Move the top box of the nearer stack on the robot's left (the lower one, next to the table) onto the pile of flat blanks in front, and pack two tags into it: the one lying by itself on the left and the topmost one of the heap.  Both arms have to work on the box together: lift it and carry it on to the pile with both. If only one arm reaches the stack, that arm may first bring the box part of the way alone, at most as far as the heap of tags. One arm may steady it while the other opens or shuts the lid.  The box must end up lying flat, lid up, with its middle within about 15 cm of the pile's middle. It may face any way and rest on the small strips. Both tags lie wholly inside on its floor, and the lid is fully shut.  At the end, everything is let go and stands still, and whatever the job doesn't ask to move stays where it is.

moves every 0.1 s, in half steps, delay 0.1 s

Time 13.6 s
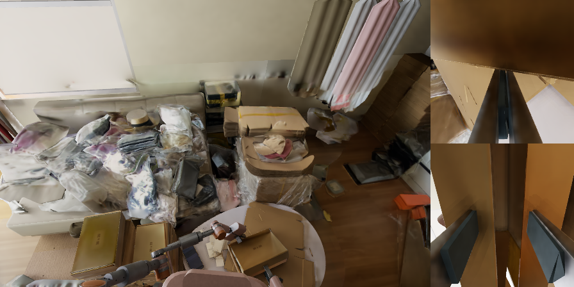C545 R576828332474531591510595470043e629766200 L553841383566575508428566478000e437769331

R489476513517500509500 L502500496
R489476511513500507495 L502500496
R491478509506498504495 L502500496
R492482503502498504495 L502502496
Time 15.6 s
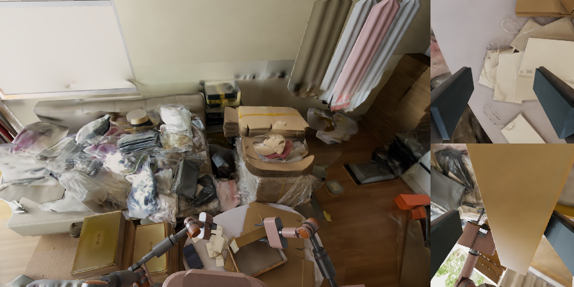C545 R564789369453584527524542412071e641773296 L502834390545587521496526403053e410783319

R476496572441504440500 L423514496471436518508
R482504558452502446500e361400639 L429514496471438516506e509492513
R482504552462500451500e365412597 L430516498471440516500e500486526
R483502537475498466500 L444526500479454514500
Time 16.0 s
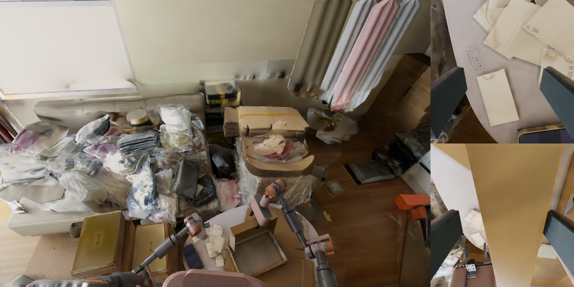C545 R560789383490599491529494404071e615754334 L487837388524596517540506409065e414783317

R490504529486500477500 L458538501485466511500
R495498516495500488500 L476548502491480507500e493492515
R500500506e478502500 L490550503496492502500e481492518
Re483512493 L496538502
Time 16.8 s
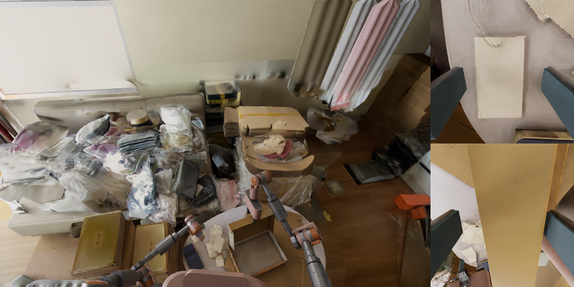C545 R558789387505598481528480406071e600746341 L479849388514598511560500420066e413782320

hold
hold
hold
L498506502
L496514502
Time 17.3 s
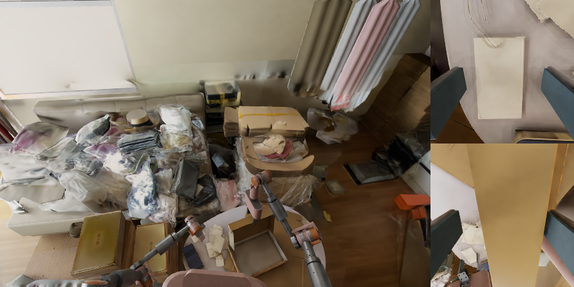C545 R558789387505598481528480406071e600746341 L479850388514598511560500420066e412781321

L496518502
L496522502e485492515
L496518502e483490519
L496510500
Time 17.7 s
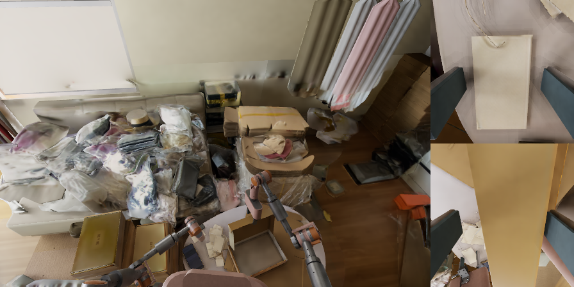C545 R558789387505598481528480406071e600746341 L479853389515598511560500420066e411781322

hold
hold
hold
hold
L500502500500500500488
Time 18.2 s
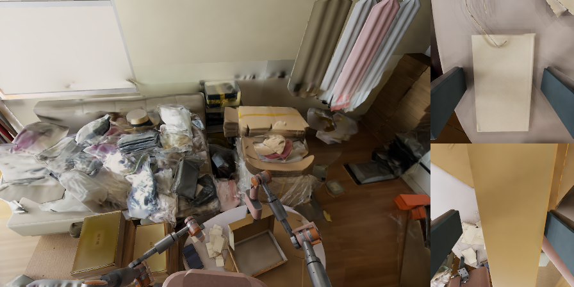C545 R558789387505598481528480406071e600746341 L479854389515598511560500420066e410780323

L500502500500500500488
L498502500500500500484
L498502500500500500487
L498500500500500500488e487492515
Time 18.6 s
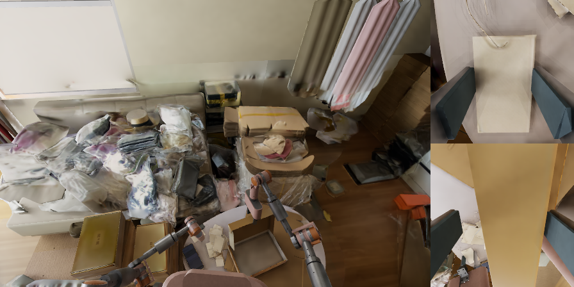C545 R558789387505598481528480406071e600746341 L479854389515598511560500420045e409780324

L498500498500500500490e485490515
L496490498500500502492
L498480498500500500492
L494464494498500500492
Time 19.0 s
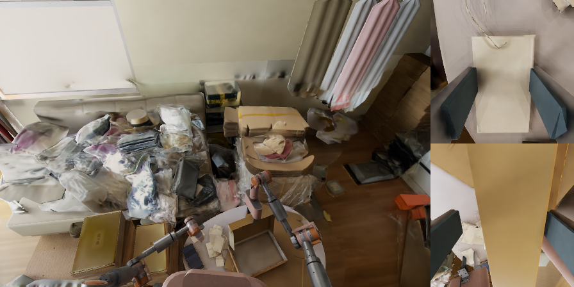C545 R558789387505598481528480406071e600746341 L478853389514598511560501420044e408779325

L494446494
L496456496
L496468498
L498484498
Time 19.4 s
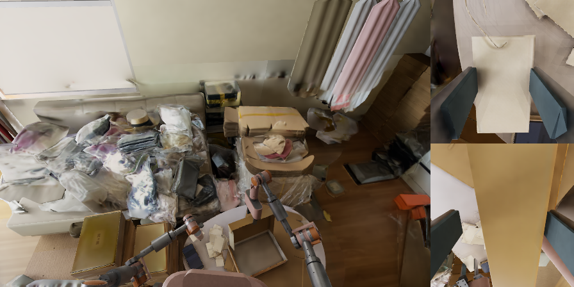C545 R558789387505598481528480406071e600746341 L477845388514599511559500420044e406779326

L500496500
hold
hold
L507496487502502498490
L516492475502506496490
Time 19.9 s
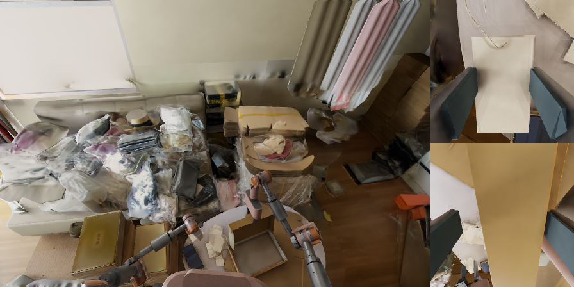C545 R558789387505598481528480406071e600746341 L476843388514598511559501420044e405779325

L534482447503512492490
L546476424505516490490
L557472403507520487490
L564468393507522485490
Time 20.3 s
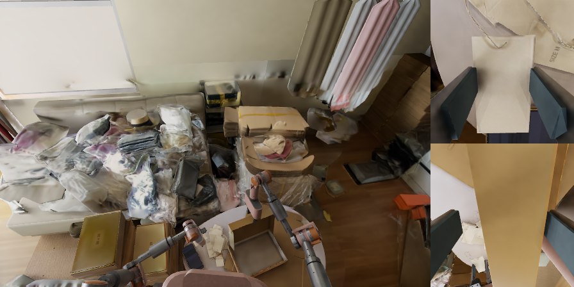C545 R558789387505598481528480406071e600746341 L484839376521597512552500415044e404782320

L566468391505524486490e514534429
L566468391505524486490e524534420
L572468398507518483490
L579470404507518483490
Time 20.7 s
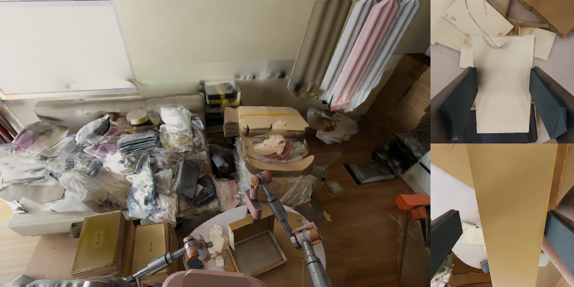C545 R558789387505598481528480406071e600746341 L496833355532594513538500407044e406788306

L594476416507514483490e549518432
L605478432507508481490e564516425
L616480445502504480490
L621484454502504480490
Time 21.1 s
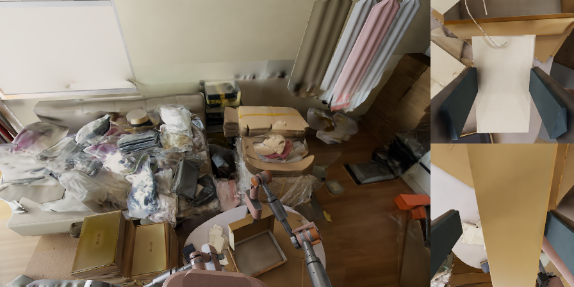C545 R558789387505598481528480406071e600746341 L516827340545588515530501405044e416792294

L623490476505502484490e574494468
L624496492505502486490e583488479
L611510505501502490490
L600518518501500492490
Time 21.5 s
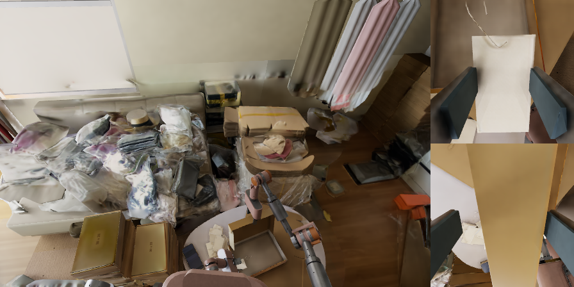C545 R558789387505598481528480406071e600746341 L541827336555582517529500404044e430790289

L570538517
L545556511
L522564504
L508566499
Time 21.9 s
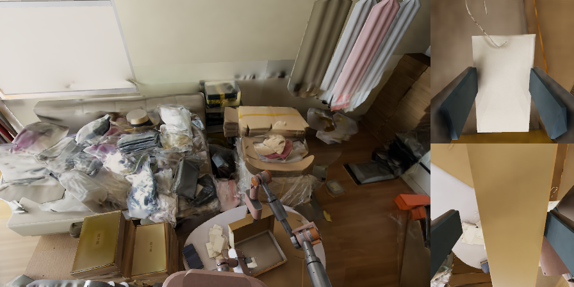C545 R558789387505598481528480406071e600746341 L555834340558579518529500404044e437787297

L502548500
L500532498
L500514498500500500514
L500502498500500500512
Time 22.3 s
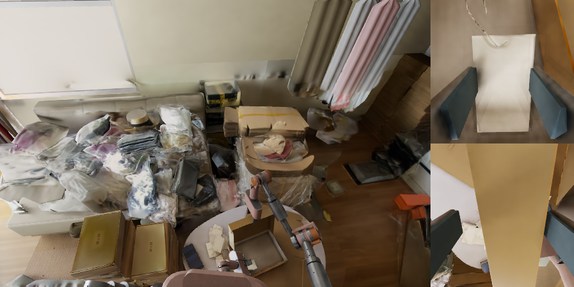C545 R558789387505598481528480406071e600746341 L556843340558580518529500404048e437786298

hold
hold
hold
hold
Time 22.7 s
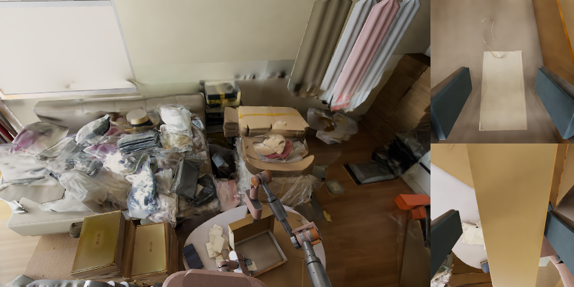C545 R558789387505598481528480406071e600746341 L556843340558580518529500404056e437787298

hold
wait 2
L498490498
L494478496
L481460493
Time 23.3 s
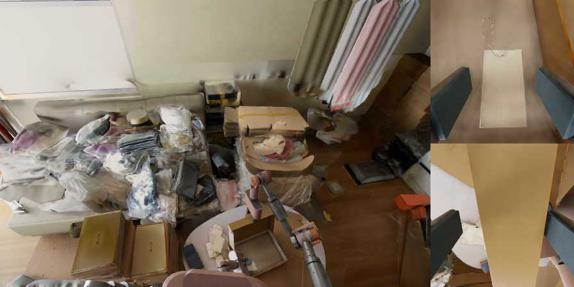C545 R558789387505598481528480406071e600746341 L555842340557580518529501404056e436787297

L469448490500500498500e483514461
L443448486502498494508e459524441
L420456478499494492508
L399472490502490494506
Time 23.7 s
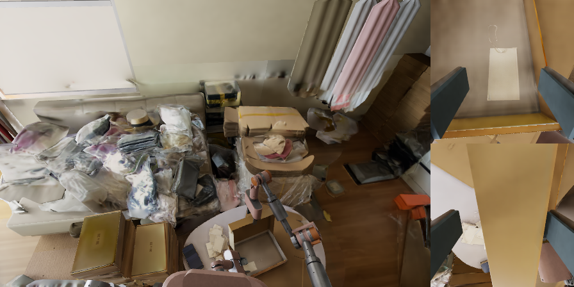C545 R558789387505598481528480406071e600746341 L547832337560578519530500405062e429790290

L386488503502484494500e414522425
L383498523502478494500e425514416
L383508537500472496500
L402514552502464498500
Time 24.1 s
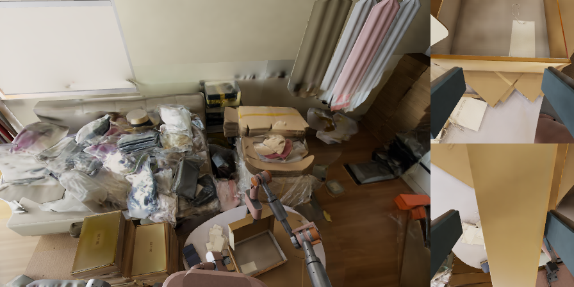C545 R558789387505598481528480406071e600746341 L523830340559576528542500409067e414794277

L423512564502458498500
L456514578502450500500
L481516588502442502500
L499516592502438504500
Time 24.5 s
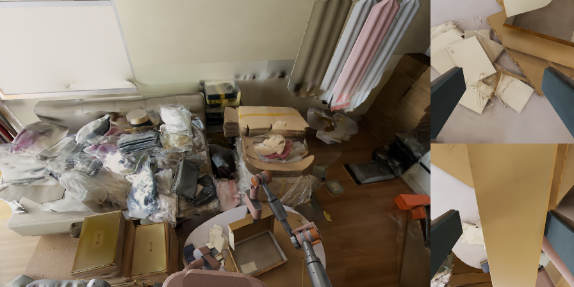C545 R558789387505598481528480406071e600746341 L509832355547575548571501429067e414793268

L511518591502436504500e601484532
L512530579502446504500e547494587
L512534571504462506500
L508542550502480504500
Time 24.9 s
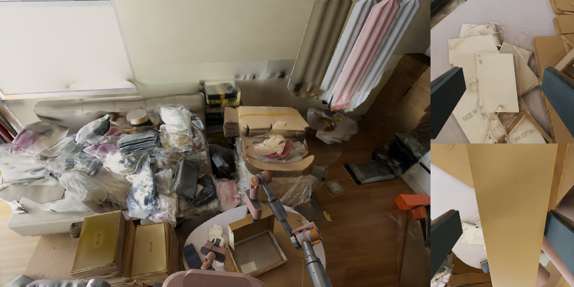C545 R558789387505598481528480406071e600746341 L511838371522575563594501466067e431791273

L504550530502492506500e495498563
L503538516e486500549
L503522508
L500510504
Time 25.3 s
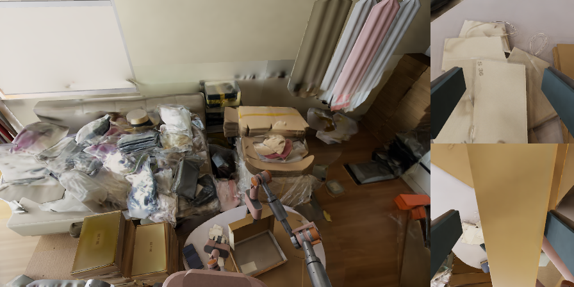C545 R558789387505598481528480406071e600746341 L512845378515574566596504474067e432790285

L500504502
hold
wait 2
L500508498
L500514496
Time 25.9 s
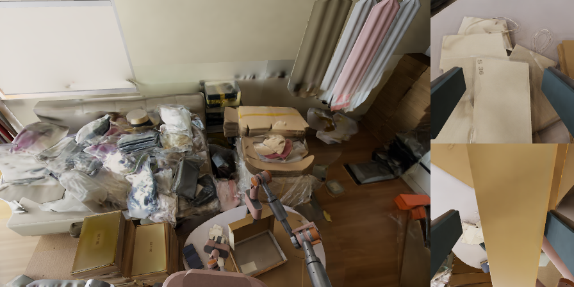C545 R558789387505598481528480406071e600746341 L512847378515574566596504474067e432790286

L498520494
L498524496500498500500e491500515
L498518498e491500519
L500510500
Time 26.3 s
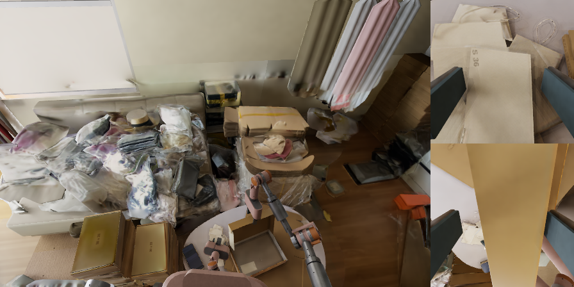C545 R558789387505598481528480406071e600746341 L512851377515574566597503475067e431790287

L500506500
hold
hold
hold
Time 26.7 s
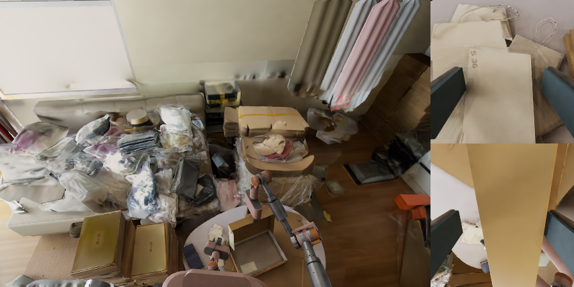C545 R558789387505598481528480406071e600746341 L512851377515573566597504474067e430790288

hold
L498500500500500500495
L494500502500500500495
L492500503500500500490
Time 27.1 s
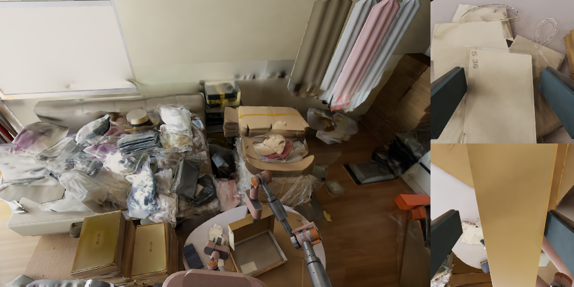C545 R558789387505598481528480406071e600746341 L512851378515573566597504474064e430790288

L492500503500500500492
L496500502500500500485
L498500502500500500487
L500490500500500500491
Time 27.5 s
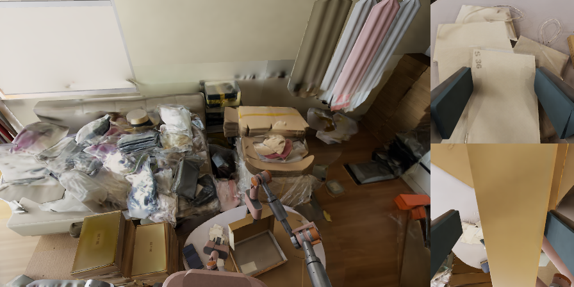C545 R558789387505598481528480406071e600746341 L511851378515573566596504474053e429791288

L500478500500500500491
L500460500500500500491
L500446502
L500454502e497500510
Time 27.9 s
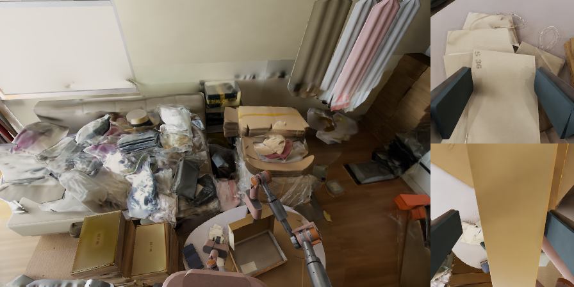C545 R558789387505598481528480406071e600746341 L510846378514574566597504474053e429791288

L500468500e495500510
L502482500
L502492502
hold
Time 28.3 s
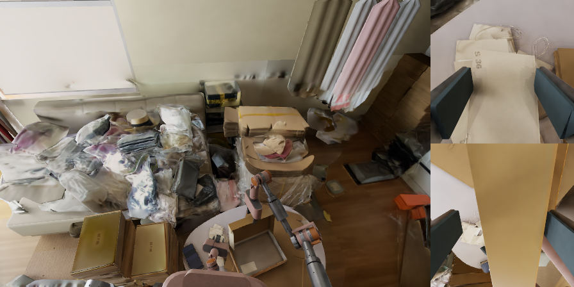C545 R558789387505598481528480406071e600746341 L510841377514574565597504475053e429791289

hold
hold
hold
L499494486500508500490
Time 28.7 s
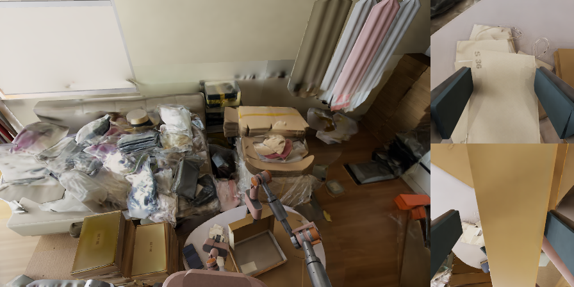C545 R558789387505598481528480406071e600746341 L510841378514574566597504475053e428791289

L498490474500516500490
L494478448500532498490
L490474423500548500490
L491462406500558498490e401512466
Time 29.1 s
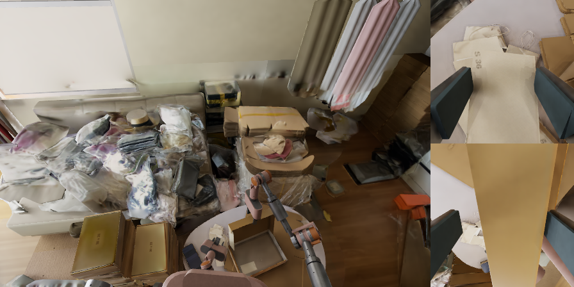C545 R558789387505598481528480406071e600746341 L510836368529574561588505452053e416793287

L488460395498564498490e399506468
L500466400498558498490
L521470406498554498490
L552478426500544500490e506500502
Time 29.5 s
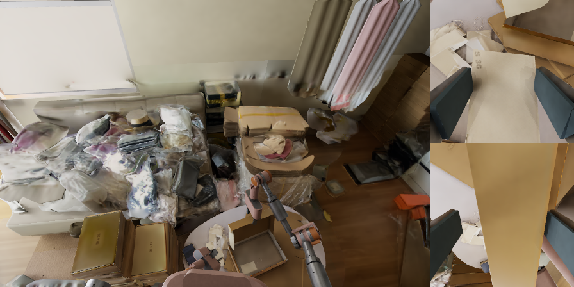C545 R558789387505598481528480406071e600746341 L510830347552575541558504419053e402794284

L580486440500536500490e555506484
L603490456498524496490
L614494471500518496490
L618498497506512494490e601494484
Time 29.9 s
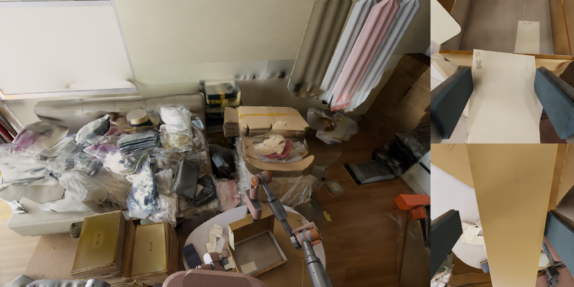C545 R558789387505598481528480406071e600746341 L527828338560574531541504409053e409793285

L616498521507506489490e604492472
L607504540507496487490
L598512552511494489490
L577522560517494491490
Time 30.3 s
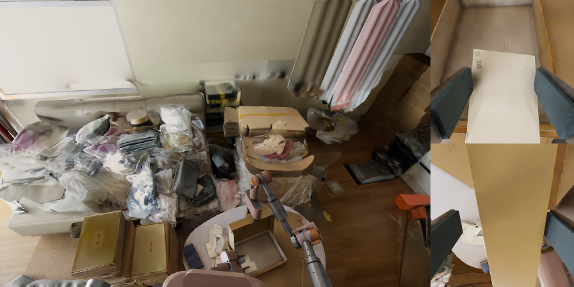C545 R558789387505598481528480406071e600746341 L550828343566567533539507408053e427791284

L557532564520494494490
L534544555516494499490
L516558545516498503490
L506554530512500503490
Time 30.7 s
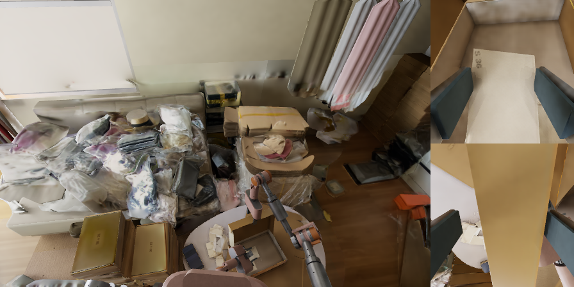C545 R558789387505598481528480406071e600746341 L561835355567560544544515412053e436788291

L501552516506500504490
L501536508
L500524506
L500512502500502500514
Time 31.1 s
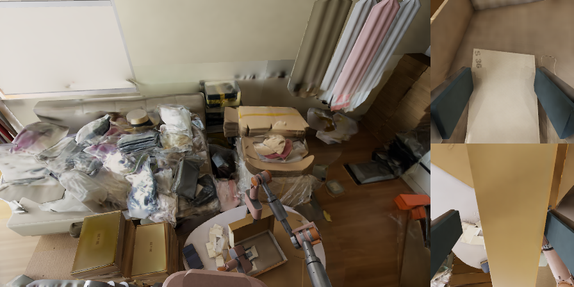C545 R558789387505598481528480406071e600746341 L562844358566559546545518413053e436787298

L500502500502502500509
hold
hold
hold
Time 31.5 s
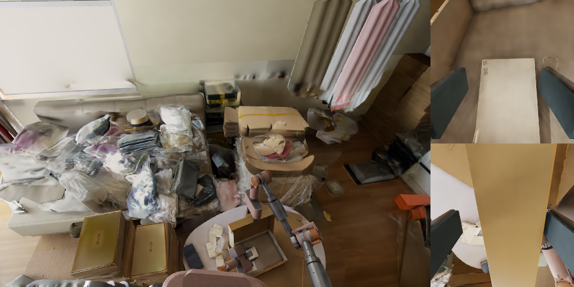C545 R558789387505598481528480406071e600746341 L562845359567558546544519412062e436786299

hold
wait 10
L498492496498500500500
L495484492
L488466475492502499500e484512473
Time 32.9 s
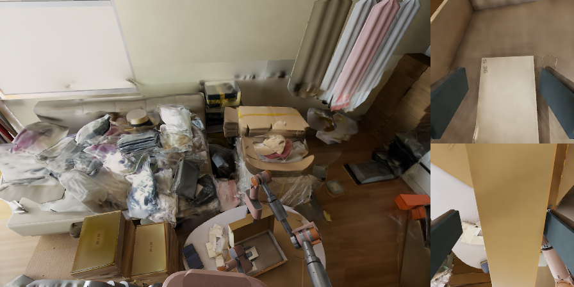C545 R558789387505598481528480406071e600746341 L562844358566559546544519412062e435787298

L483452459488502499500e475516464
Re487512493 L463446443480502500500
Re483514491 L446446432480506504500
L424458432481506508500e447520460
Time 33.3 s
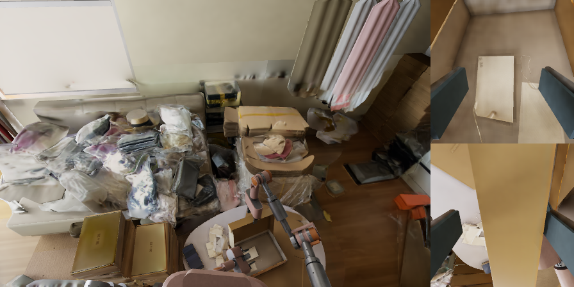C545 R559789388505598482528481406071e599747341 L556834350567564539541512410062e429789294

L409464435479506510500e442518456
R505500492502492500500 L395474446481506510500
R507500485504484502500 L388476459487504509500
R511500467511492511500 L384472473493502509500e432510447
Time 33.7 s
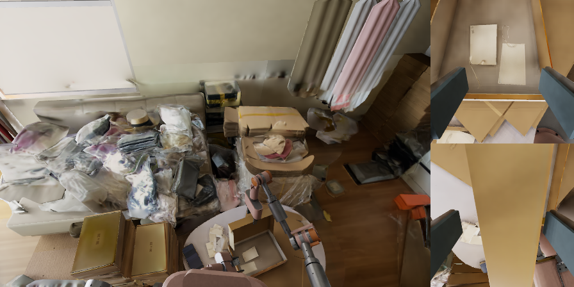C545 R559789386505598483533482407071e601751338 L533827337562574526537502407062e414793287

R518502450514500521500e535580441 L380470483494502506500e437508435
R523504440523502534500e551604410 L391470493
R523506434530504546500 L402468500
R529512430536498551500 L430478504e470500456
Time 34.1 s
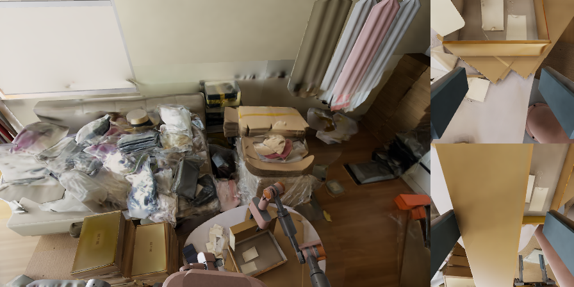C545 R561789376487599496536501407071e609764325 L513821334561576523535500406062e402794279

R534518427538496553500 L454486502e500502446
R536526423544496551500 L478492500
R540534423550496546500 L496498498
R542550422549500532500 Le520500478
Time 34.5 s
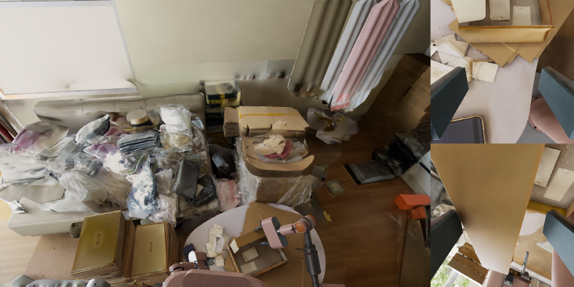C545 R565793361449583523534544416071e625783287 L504819334560576523535501406062e398794273

R546564422548506520500 Le524500472
R545578428539506515500e488476242
R541584435531506512500e468458294
R534590447522514504500
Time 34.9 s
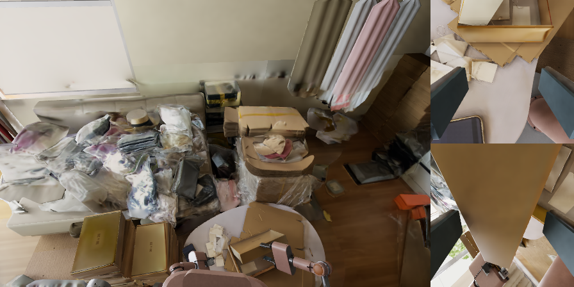C545 R570804347435560548525575439071e629784235 L504819334560576523535500406062e401794270

R531592455516520497500 Le521500480
R526582470513522489505 Le520500478
R524576476509526485505
R521570482505522484500
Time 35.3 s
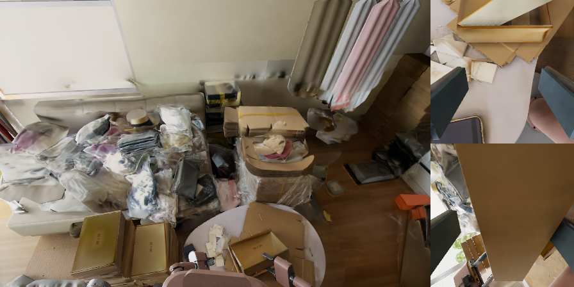C545 R574819340444553564519583448075e619777211 L504819334561576523535500406062e402794268

R517566483503522486500
R515558487503518486500
R513552489501514488500
R513542491499508492500
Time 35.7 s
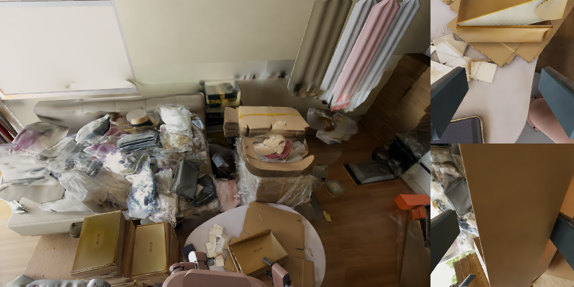C545 R576830338457554573518584448075e608774203 L504819334561576523535500406062e403794267

R513536491499504492500 Le511500491
R513524493500502494500 Le511500491
R513516491
R517514483
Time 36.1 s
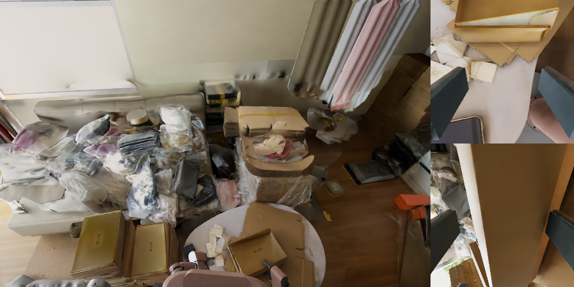C545 R577835337460554574518583448075e606773202 L504819334561576523535500406062e404794266

R520516472500500494500
R525504460
R526490452
R526474454
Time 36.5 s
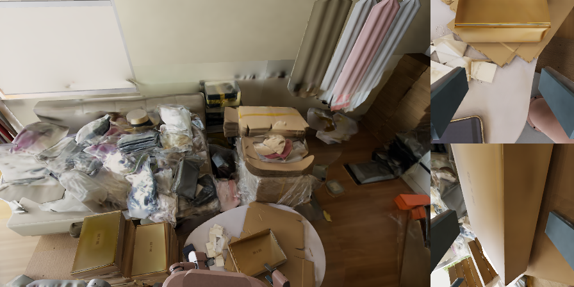C545 R578836331460555574517583447075e608770198 L504819334561576523535500406062e404794266

R525460460
R522466472
R519478480500500494500
R515494489500500494500
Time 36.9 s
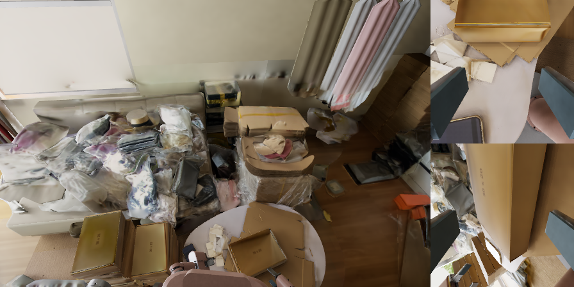C545 R580828325460554574517583448075e610763191 L504819334560576523535500406062e404794266

R514504495500500494500
R512506497
R512506497500500494500
R514506497500500494500
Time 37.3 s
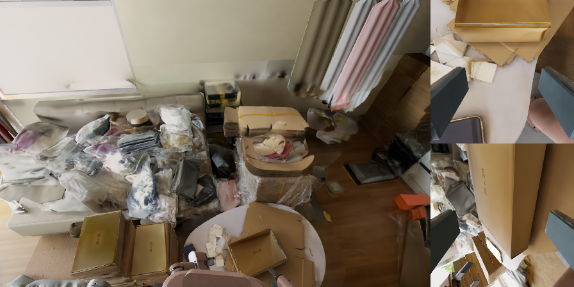C545 R581827324461555574517583448075e610762190 L504819334561576523535500406062e404794266

R514506497
R508504499
R504502500
hold
